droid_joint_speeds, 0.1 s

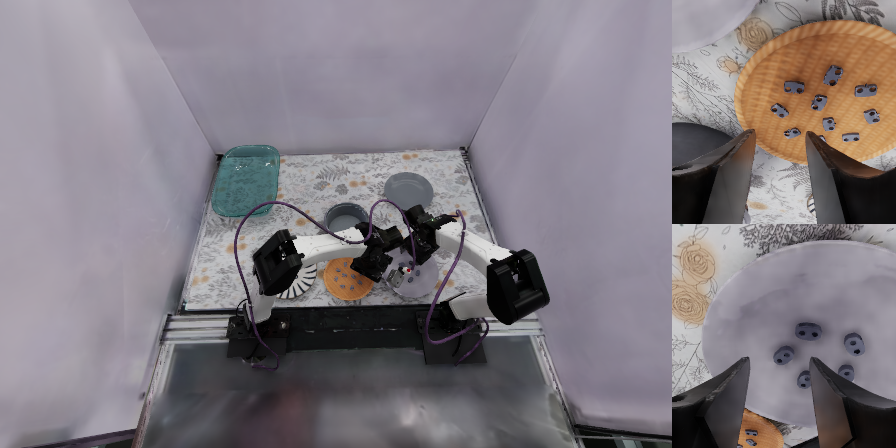R joints 22 78 45 -46 9 74, 217 -207 48, 22 -8 -97, -78 -61 -13, 46. L joints -67 113 89 -57 1 57, 178 -39 67, 3 -12 -99, -83 55 -9, 39. Camera -179 38 941, 51 1 -86, -2 -100 -2

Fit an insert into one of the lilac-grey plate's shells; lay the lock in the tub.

[-0.02, -0.01, -0.04, 0.04, -0.02, -0.01, 0.50, -0.03, 0.14, 0.10, -0.06, 0.00, -0.04, 0.57]
